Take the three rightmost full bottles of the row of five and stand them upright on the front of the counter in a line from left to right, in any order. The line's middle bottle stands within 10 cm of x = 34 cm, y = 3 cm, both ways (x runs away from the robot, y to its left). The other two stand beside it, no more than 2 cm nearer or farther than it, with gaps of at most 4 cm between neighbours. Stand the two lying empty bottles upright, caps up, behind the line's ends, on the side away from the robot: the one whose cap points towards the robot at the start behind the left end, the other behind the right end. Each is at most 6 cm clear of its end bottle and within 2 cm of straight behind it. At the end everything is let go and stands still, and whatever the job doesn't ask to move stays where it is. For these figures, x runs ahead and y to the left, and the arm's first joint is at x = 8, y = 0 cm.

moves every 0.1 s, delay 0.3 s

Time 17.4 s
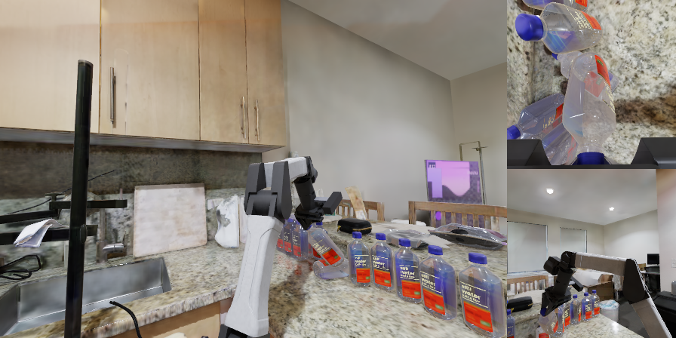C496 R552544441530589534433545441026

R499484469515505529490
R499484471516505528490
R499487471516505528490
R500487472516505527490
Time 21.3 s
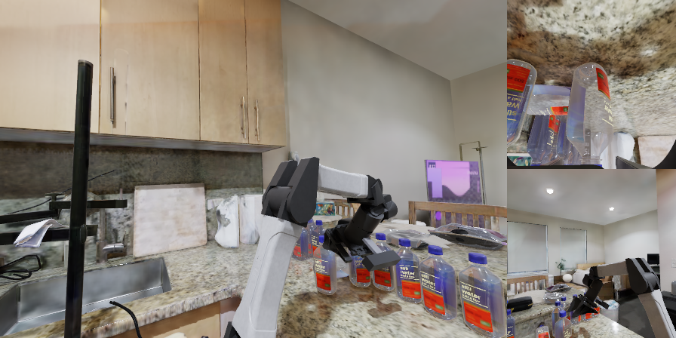C496 R563551416481579558406503467058

R479500513489486483516
R482503512488486481516
R485504510488487480508
R488503510488487479500
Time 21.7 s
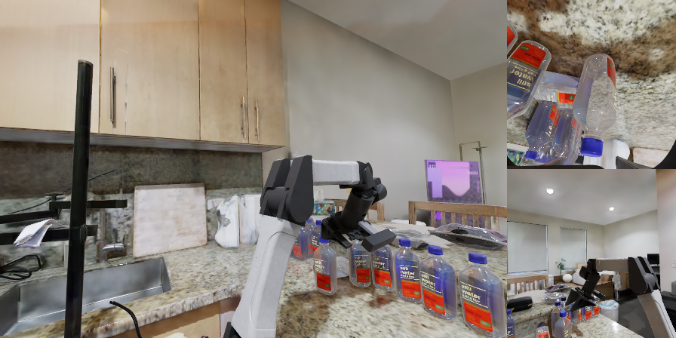C496 R561546419488584553410514458062

R489504510489487479500
R490504511489487478500
R491506511489487478500
R493504513490487477500
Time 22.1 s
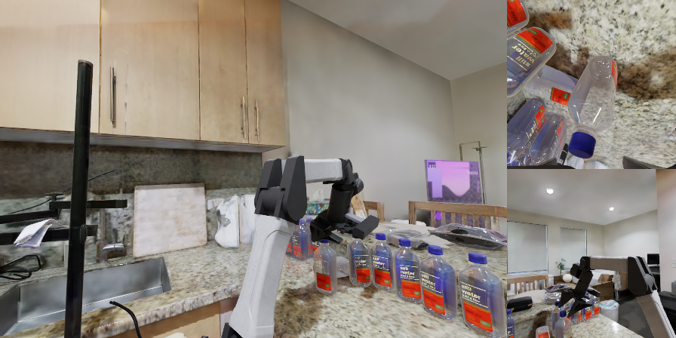C496 R556547424498591542422525443074

R495502515491486477500
R497502516492486476500
R499503517492486476500
R499505517491486476500
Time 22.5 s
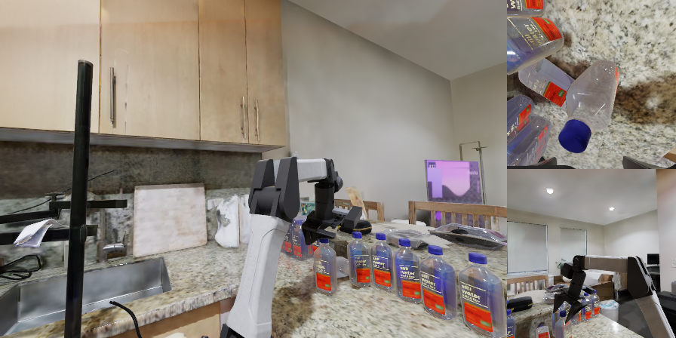C496 R550550427509595531437530428074

R501506517491486477500
R502506518491486477500
R505506519492486477500
R506505520492486476500
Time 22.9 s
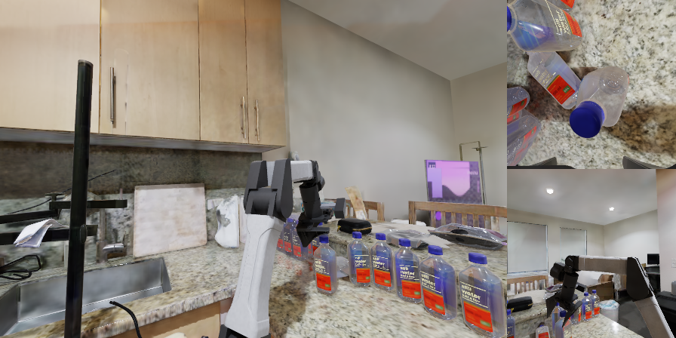C496 R547553431525594523457532416074

R509507520492485477500
R511509520492485477500
R514513519491485478500
R516516517490485478500
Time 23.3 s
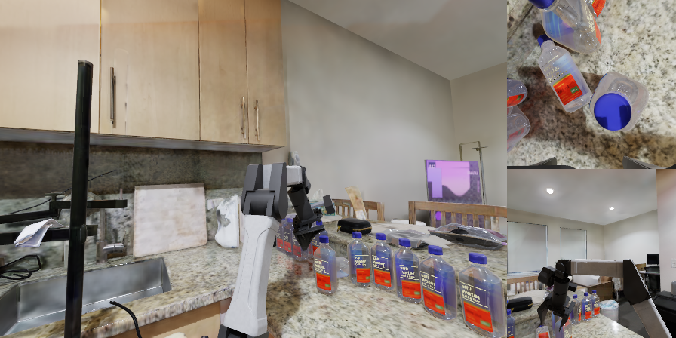C496 R546557436540590518477528407074

R517522515489485478500
R519525513488485479500
R515518511492489485500
R515514512494490486500
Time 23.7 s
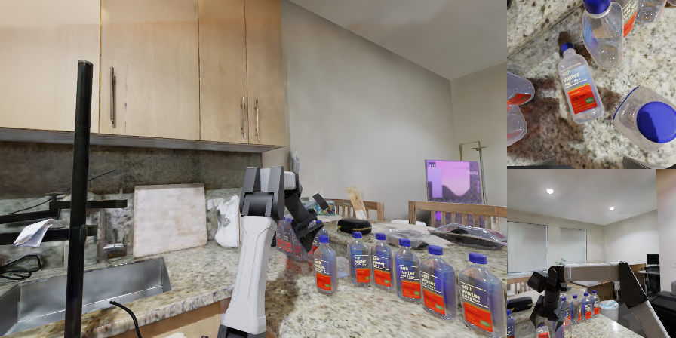C496 R550561440555582517497522402074

R513511511495491488500
R511512510495491489500
R509514509495492490500
R505513507496493493500
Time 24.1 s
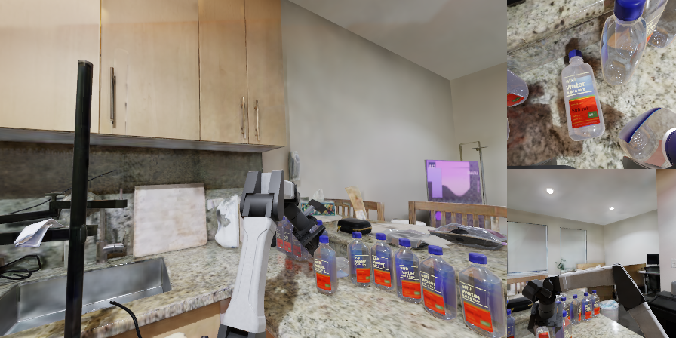C496 R555567442565575515511510401074

R503512507497494494500
R503509507498495495500
R503509507498495495500
R503511507497495495500
